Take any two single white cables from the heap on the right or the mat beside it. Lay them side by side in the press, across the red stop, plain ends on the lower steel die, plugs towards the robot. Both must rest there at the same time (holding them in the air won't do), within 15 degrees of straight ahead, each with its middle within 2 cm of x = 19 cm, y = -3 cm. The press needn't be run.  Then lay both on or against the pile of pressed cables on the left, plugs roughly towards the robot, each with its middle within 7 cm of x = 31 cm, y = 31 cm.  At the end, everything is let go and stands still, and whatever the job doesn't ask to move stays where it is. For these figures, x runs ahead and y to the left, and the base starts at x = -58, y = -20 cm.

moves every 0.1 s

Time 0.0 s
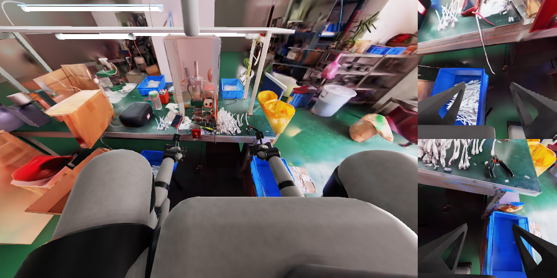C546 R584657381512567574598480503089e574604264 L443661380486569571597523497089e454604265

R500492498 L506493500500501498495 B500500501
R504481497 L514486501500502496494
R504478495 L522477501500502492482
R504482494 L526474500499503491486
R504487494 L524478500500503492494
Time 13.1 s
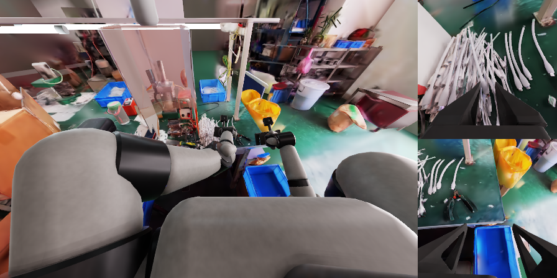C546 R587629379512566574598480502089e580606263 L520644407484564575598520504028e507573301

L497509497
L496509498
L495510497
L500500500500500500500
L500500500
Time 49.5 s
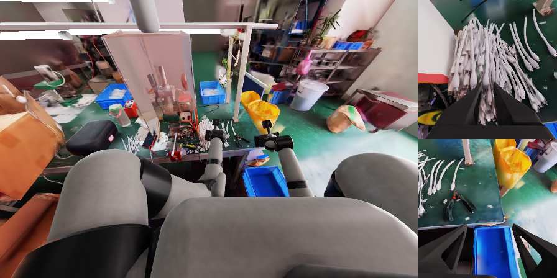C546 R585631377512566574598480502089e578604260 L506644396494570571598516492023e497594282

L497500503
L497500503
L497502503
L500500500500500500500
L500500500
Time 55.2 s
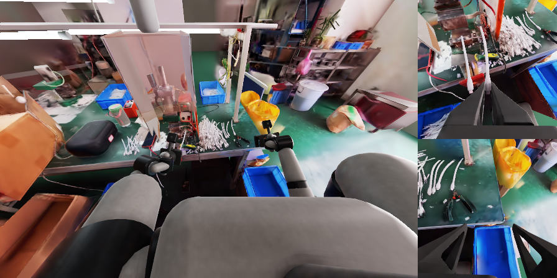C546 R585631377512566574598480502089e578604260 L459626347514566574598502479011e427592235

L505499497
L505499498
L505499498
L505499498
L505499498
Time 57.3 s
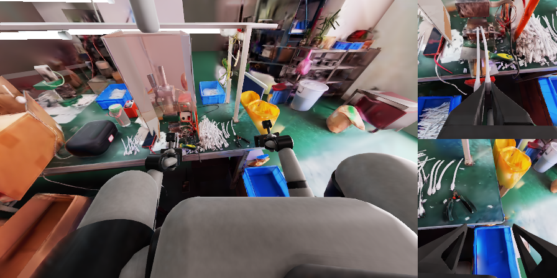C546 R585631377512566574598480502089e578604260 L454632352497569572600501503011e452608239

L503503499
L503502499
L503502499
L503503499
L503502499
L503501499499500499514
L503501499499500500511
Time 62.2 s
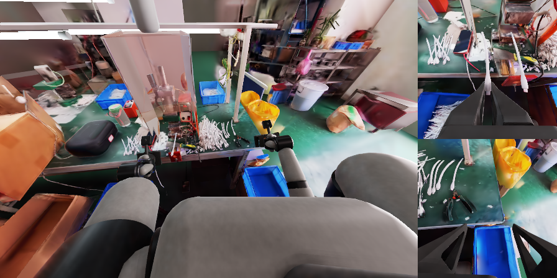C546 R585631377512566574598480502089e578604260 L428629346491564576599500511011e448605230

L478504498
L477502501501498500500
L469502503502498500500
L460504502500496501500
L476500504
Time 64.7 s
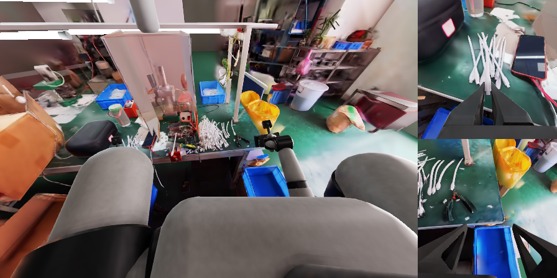C546 R585631377512566574598480502089e578604260 L372649367471561574593499537011e435594264

L494500507
L495500507
L496502505500500501500
L496502505
L497502505
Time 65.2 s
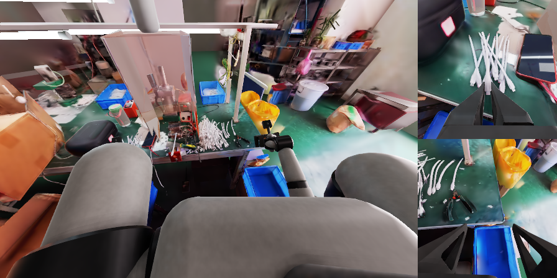C546 R585631377512566574598480502089e578604260 L370651368470560574593500538011e435592268

L499500505
L500498504
L500497503
L500497502
L499497502
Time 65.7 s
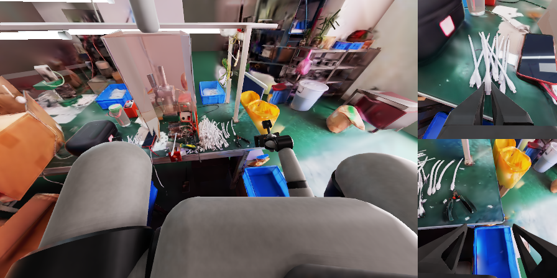C546 R585631377512566574598480502089e578604260 L370651369470560574593500538011e435591270

L500497502501500500514
L500497502501500500511
L499498501500500500507
L499498500
L499498500
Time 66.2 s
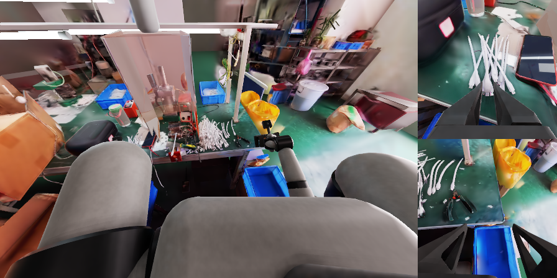C546 R585631377512566574598480502089e578604260 L370651370470560574593500537022e435591269

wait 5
L501492497
L502483495
L511476488
L519476480499500500500
L529488478497502500505
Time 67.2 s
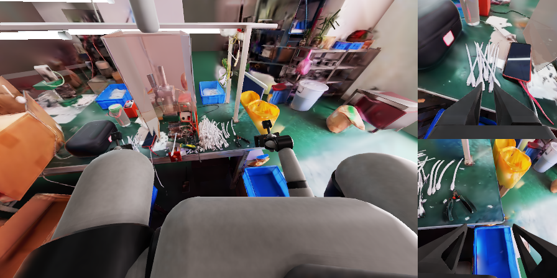C546 R585631377512566574598480502089e578604260 L377640367473559576594499534022e436596260

L529495479497502500505
L529496481498501499500
L528493483498501499500
L531493483498502499500
L529493483498501500500
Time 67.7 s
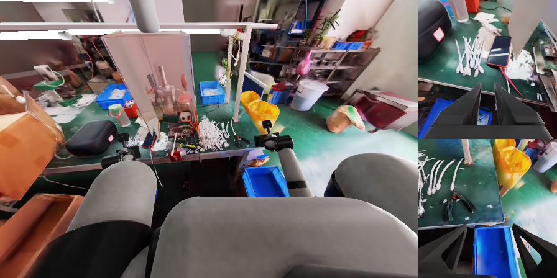C546 R585631377512566574598480502089e578604260 L393636359477562575596500529026e440602248

L529493483498501500506
L530493483498502499506
L529492484
L529493485498501500500
L532494486498502499500
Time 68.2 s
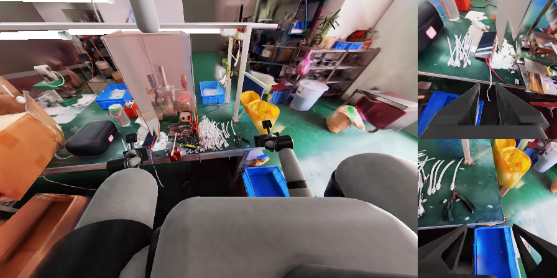C546 R585631377512566574598480502089e578604260 L408631352480563575597501525031e445605240

L532494487498503499500
L535496489498503499505
L535497490498503499505
L535497491498504499500
L534497492499504500500
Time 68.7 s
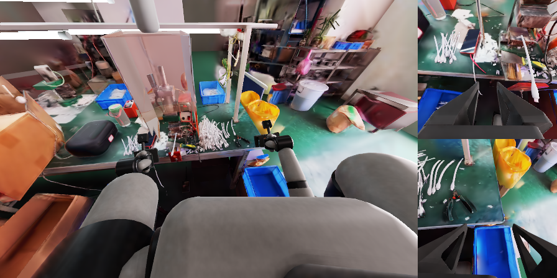C546 R585631377512566574598480502089e578604260 L426628348487565575598500517035e450607235

L536498493499504500500e515504493
L534499493498503500500e516504495
L519499496
L515499498500502500500
L515500497
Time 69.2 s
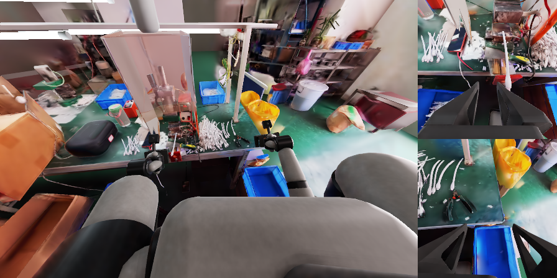C546 R585631377512566574598480502089e578604260 L439628346491566574599500512035e453608233

L520500497499503500500
L515498498
L511498499500502501500
L508498500
L505497500
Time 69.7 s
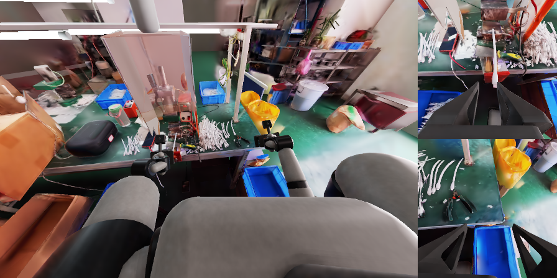C546 R585631377512566574598480502089e578603260 L445628346494567574600500509035e447605232

L508497500
L508497500500501500500
L508498499
L507497500
L504496500500500501500
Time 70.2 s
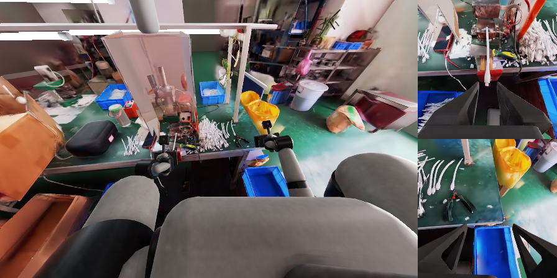C546 R585632377512566574598480502089e578604260 L449629346496568574600499506035e447605232

L500496500
L499497499
L499498499
L499498500
L499497500
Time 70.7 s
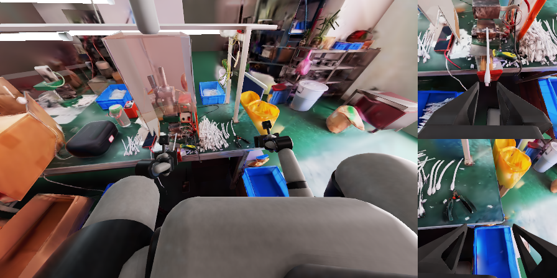C546 R585632377512566574598480502089e577604260 L449629345495568574600500507035e447605232

L500498500
hold
hold
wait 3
L500503505
L500506509501501500500
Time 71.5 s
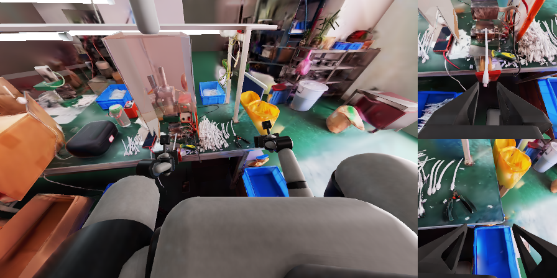C546 R585632377512566574598480502089e577604260 L450629346495567574600500507035e447605232

L498504508
L498504505e513505504
L501505506e518507504
L502506505
L502506504
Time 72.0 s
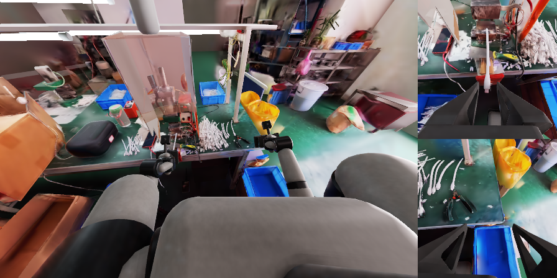C546 R585632377512566574598480502089e577604260 L449632349494566575600501507035e450607234

L500505505
L501505506e514504505
L501504505e517505504
L502503502
L502503500
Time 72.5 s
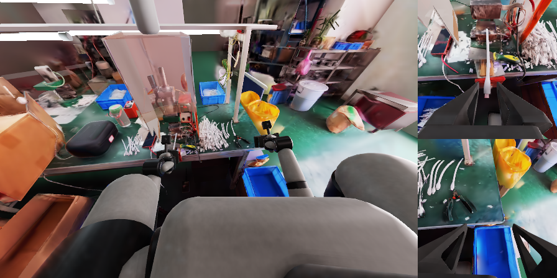C546 R585632377512566574598480502089e577604260 L449633351494566575600501507035e454608235

L501503499
L501502499
L501502499
L501502499
hold
hold
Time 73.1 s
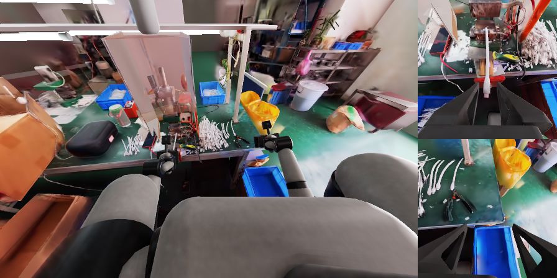C546 R585632377512566574598480502089e577604260 L449634351495566575600500506035e454608235

hold
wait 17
L500499501500500500495
L500499500500500500495
L500499500500500500490
L500498500500500500490
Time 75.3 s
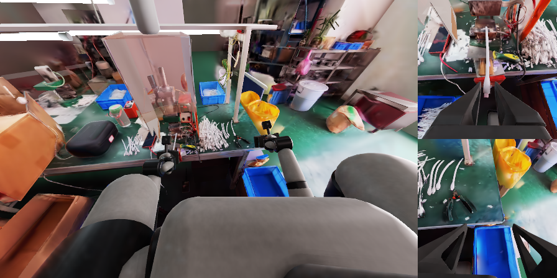C546 R585632377512566574598480502089e577604260 L449634351495566575600500506024e454608235

L500498500500500500490
L500498500500500500490
L500498501500500500491
L501499501500500500493
L500498501500500500495
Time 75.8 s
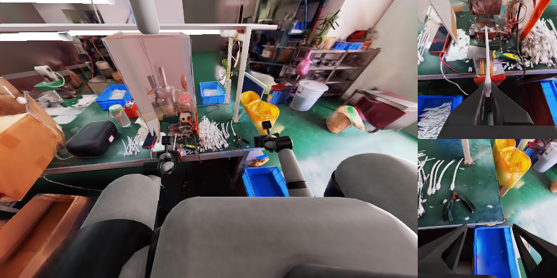C546 R585632377512566574598480502089e577604260 L449634351495567574600500506011e454608235

L500498501500500501495
L500498501500500501495
L500490496501500501505
L500482491
L485484490502499500500
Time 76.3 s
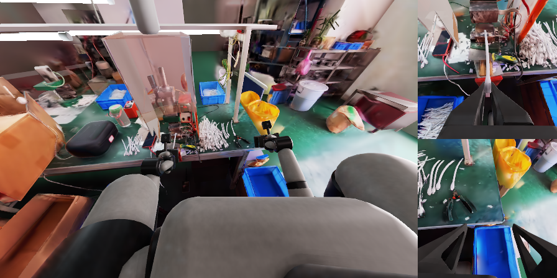C546 R585632377512566574598480502089e577604260 L448629350495565576600501506011e454608234

L470496490501497500500e502499489
L472502491e502499491
L473503493501497500500
L467504495501497500500
L464506494500497499500
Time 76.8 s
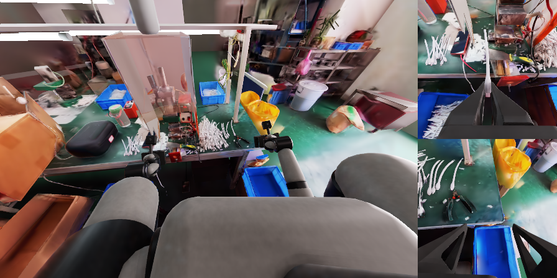C546 R585632377512566574598480502089e577604260 L432629346490564576599501512011e453608231

L479504496
L480504498501499500500
L472505500501498500500e486493498
L462507498500496501500e484492499
L476503499
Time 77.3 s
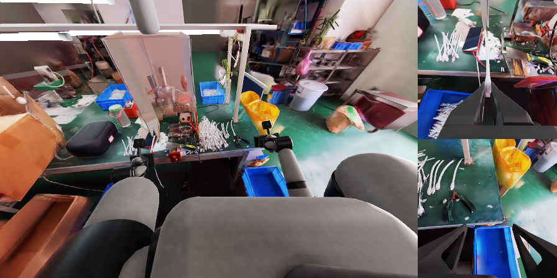C546 R585632377512566574598480502089e577604260 L418633345487564576599501516011e449606231

L477501505501498500500
L472503510502497500500
L463504511502495501500
L478501508
L478501512502497501500
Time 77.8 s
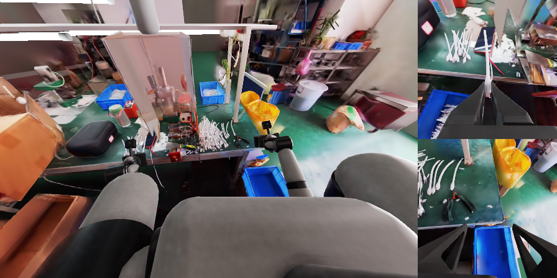C546 R585632377512566574598480502089e577604260 L406636349483563576598500522011e446605236

L473504517502497501500
L468506520501496501500
L483502515
L483501517502497501500
L478506520502496501500
